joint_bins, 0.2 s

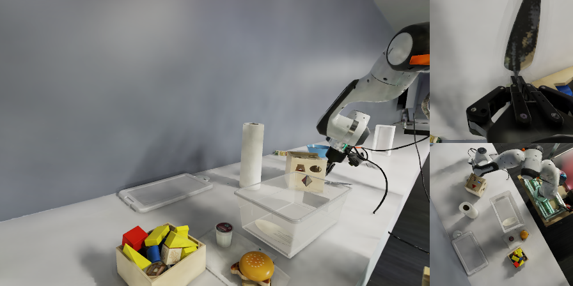R joints -37 23 -7 -115 37 149 -76, 491 -436 15, 36 2 -93, -6 100 0, 9. Camera 135 594 359, 72 -67 -19, -67 -74 3

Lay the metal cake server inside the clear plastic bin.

127 118 125 126 122 120 131 1
